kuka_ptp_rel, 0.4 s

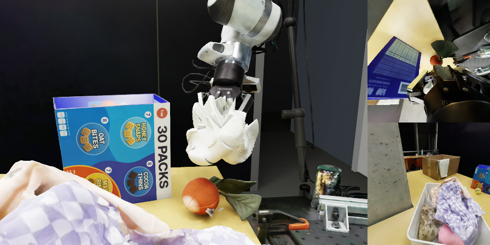R joints -66 20 16 -120 32 121 -133, 405 -326 161, 25 51 -82, -88 47 2, 41. Camera 538 471 357, -6 -97 -22, -100 6 0

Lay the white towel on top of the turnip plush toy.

PTP_REL {A1 0.46, A2 0.04, A3 -0.50, A4 0.22, A5 -0.06, A6 -0.39, A7 0.12}
GRIP(1.4)
